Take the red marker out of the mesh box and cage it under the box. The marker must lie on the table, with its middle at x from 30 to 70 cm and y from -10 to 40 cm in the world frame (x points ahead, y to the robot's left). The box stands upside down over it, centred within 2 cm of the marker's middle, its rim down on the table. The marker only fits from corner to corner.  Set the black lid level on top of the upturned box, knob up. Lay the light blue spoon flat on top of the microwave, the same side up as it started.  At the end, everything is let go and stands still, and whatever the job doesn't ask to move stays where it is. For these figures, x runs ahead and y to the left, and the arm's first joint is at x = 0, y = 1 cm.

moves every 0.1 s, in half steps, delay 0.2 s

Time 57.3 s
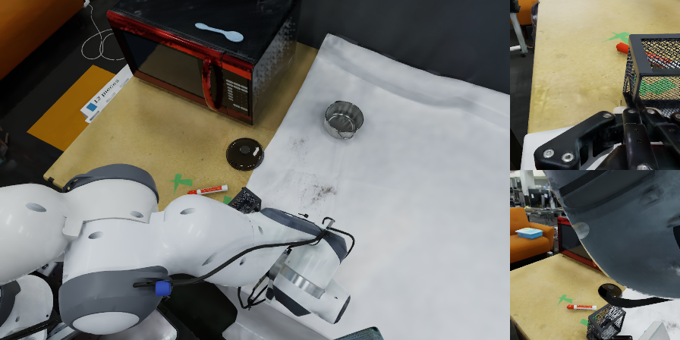C563 R484722315429538560565502576009e455605277

R506490492502498502514
R524482478
R540472461
R549464453500494496500
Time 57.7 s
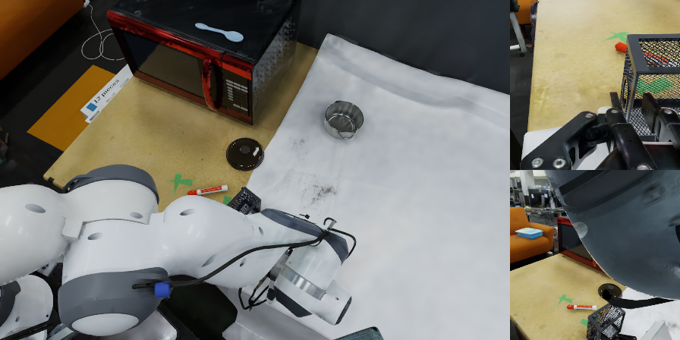C563 R486720315430538560566501575027e455605276

R553462447498490490500
R540458465498478470532
R526450488499464452532
R512444510499454432529
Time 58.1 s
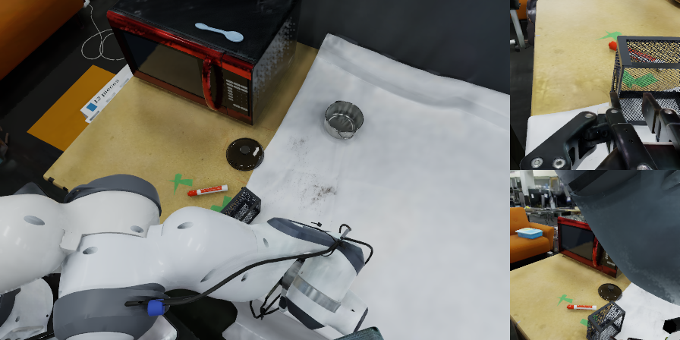C563 R494715309432542561565496576030e455602274

R498438524497450420519
R482438530497444418509
R468436524497440420500
R456446519495436426528
